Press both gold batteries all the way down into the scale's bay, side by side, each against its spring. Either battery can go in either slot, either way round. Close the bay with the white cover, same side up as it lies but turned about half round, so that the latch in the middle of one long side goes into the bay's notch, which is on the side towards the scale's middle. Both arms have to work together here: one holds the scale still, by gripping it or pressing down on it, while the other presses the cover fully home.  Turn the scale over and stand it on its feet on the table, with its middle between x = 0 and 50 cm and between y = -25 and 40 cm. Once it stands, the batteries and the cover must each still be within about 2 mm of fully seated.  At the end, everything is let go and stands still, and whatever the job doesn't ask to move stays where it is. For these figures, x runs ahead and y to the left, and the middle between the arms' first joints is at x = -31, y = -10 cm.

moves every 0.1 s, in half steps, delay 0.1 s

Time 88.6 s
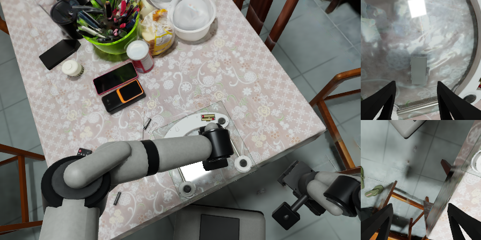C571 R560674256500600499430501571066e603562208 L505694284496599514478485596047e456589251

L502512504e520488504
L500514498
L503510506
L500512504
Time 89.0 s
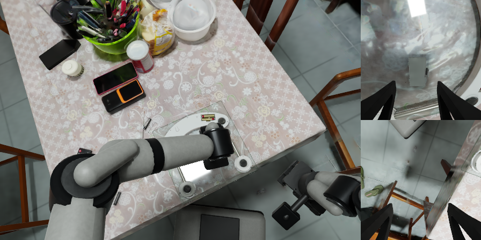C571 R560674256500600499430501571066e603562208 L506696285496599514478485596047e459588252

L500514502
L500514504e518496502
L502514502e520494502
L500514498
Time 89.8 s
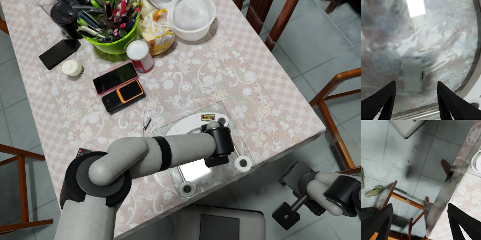C571 R560674256500600499430501571066e603562208 L507699287496599515478485596047e463589252

L500512498e512496501
L498512498e512496501
L495512494
L498508500
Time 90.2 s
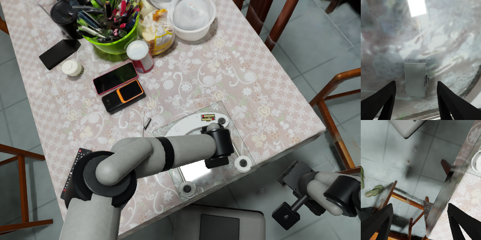C571 R560674256500600499430501571066e603562208 L507702286496599514478486597047e465589253

L500510500
L498512500
L498512500
L498512496
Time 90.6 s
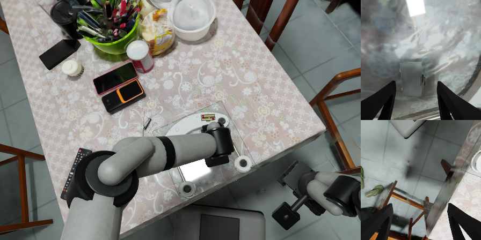C571 R560674256500600499430501571066e603562208 L507702288496599515478485596047e465590253

L498512496
L498512498
L496512498e510500501
L500500500
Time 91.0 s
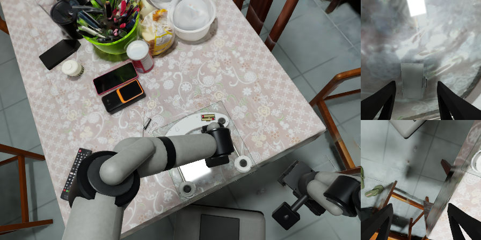C571 R560674256500600499430501571066e603562208 L507703287497599514477485596047e465591253

hold
hold
L498504498
L498504496
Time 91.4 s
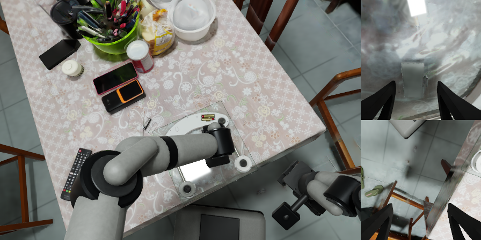C571 R560674256500600499430501571066e603562208 L508703287497599514478486596047e467590253

L491508493500496500495
L485510491500494500495
L486508497502496502492
L488506499500498502492
L488506499500500502492
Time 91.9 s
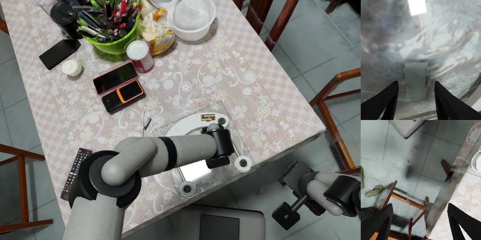C571 R560674256500600499430501571066e603562208 L508703286497599514476486596039e466590253

L488506501500500502492
L488506503502500502492
L488506503502500502492
L488504503502500502492
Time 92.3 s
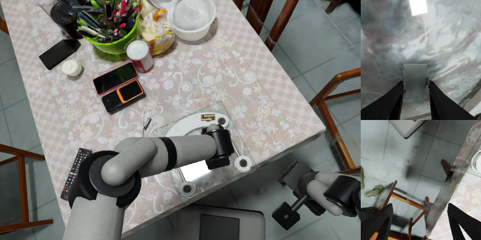C571 R560674256500600499430501571066e603562208 L508703286497599513476486596028e466590253

L488504505502498502492
L488504505502498502492
L488504505502500502495
L488504505502500502495
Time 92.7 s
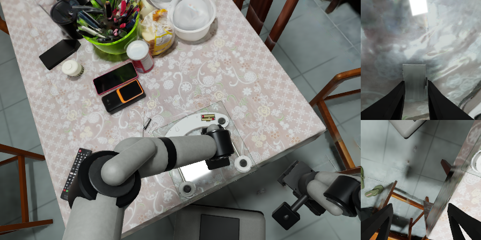C571 R560674256500600499430501571066e603562208 L508703286498599513476486596026e466590253

L488490505502500502506
L488476505
L489456513
L498440520
